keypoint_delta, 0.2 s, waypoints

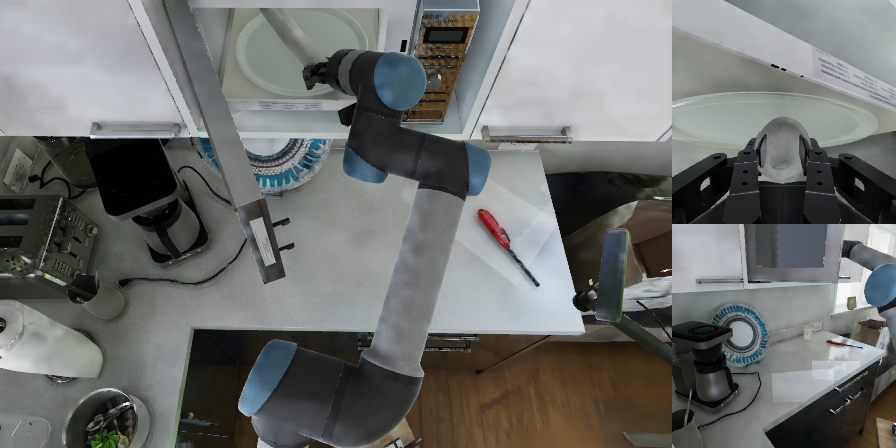R -32 616 668, -45 55 70, -84 -1 -54, 29. Camera 1220, 0 89 46, 100 0 0

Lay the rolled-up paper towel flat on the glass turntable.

R500503506519502511481502486
